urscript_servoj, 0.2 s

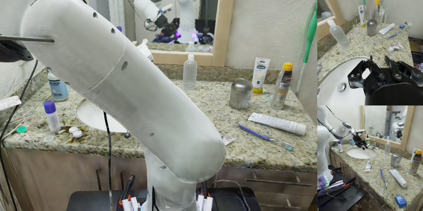R joints 108 41 -85 -147 -16 137 -68, 441 -17 107, 14 -79 -59, -98 -18 1, 50. Camera -402 46 577, 85 -3 -53, -3 -100 0
servoj([1.8932, 0.7232, -1.4885, -2.5595, -0.2856, 2.3951, -1.1950])
rq_move(110)

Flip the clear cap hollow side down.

servoj([2.0468, 0.7236, -1.5299, -2.6345, -0.3069, 2.4416, -1.1628])
rq_move(112)
